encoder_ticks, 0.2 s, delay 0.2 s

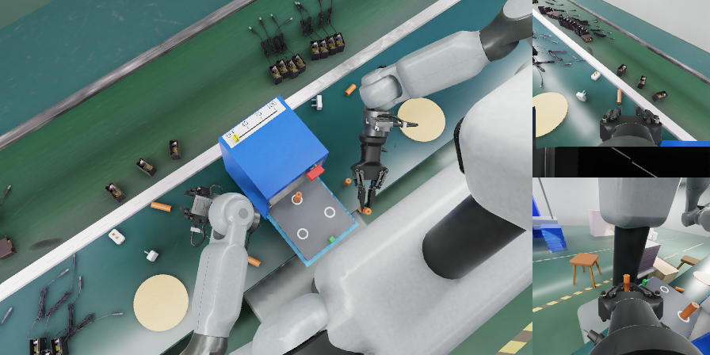R joints 19 33 -101 102 28 41 -58, 128 -115 147, -68 54 -49, 57 82 11, 16. L joints 56 -48 8 -114 -88 0 -79, 433 260 97, 55 28 -79, 64 -74 18, 35. Camera 89 247 1242, 22 -18 -96, -58 -81 1
2260,2420,904,3210,2367,2516,1390,16,2684,1499,2134,747,1045,2050,1144,35

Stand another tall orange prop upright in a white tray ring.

2177,2417,956,3153,2459,2533,1375,0,2618,1461,2163,854,1085,2122,1096,36
